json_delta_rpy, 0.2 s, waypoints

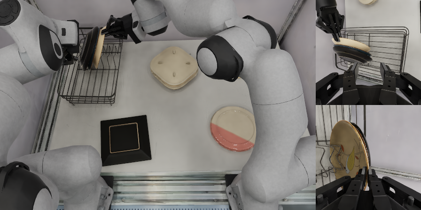R 631 258 217, 2 92 -39, 1 39 92, 4. L 423 323 336, 44 -7 -89, -90 -1 -45, 42. Camera -154 5 973, 48 3 -87, -1 -100 -4

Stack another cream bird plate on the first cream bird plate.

{"right": {"position": {"x": -0.1, "y": -25.0, "z": 0.0}, "rotation": {"roll": 10.5, "pitch": -0.3, "yaw": -0.1}, "grip": 0.00}, "left": {"position": {"x": 0.0, "y": -0.2, "z": -0.1}, "rotation": {"roll": 0.0, "pitch": -0.1, "yaw": 0.1}, "grip": 0.50}}
